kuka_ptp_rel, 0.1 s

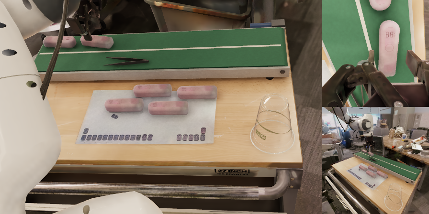R joints 28 48 -16 -72 13 120 114, 717 227 89, -1 0 -100, 98 -21 -1, 50. Camera -120 -195 697, 66 22 -72, 15 -98 -16

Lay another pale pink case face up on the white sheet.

PTP_REL {A1 -0.05, A2 0.66, A3 0.00, A4 0.23, A5 0.06, A6 0.15, A7 0.25}
GRIP(41.5)
